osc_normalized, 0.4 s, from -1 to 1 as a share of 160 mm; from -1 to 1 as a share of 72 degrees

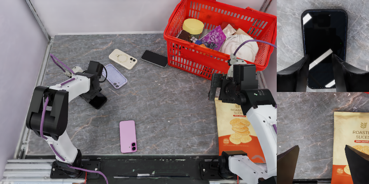R 259 -284 183, 64 3 -77, -7 -99 -9, 83. L 344 283 29, 36 42 -84, 77 -63 1, 38. Camera -163 13 957, 49 3 -87, 1 -100 -3

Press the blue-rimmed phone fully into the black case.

[0.000, 0.000, 0.000, 0.000, 0.000, 0.000, -1.00, 0.070, 0.022, 0.091, 0.031, -0.045, -0.007, 0.08]
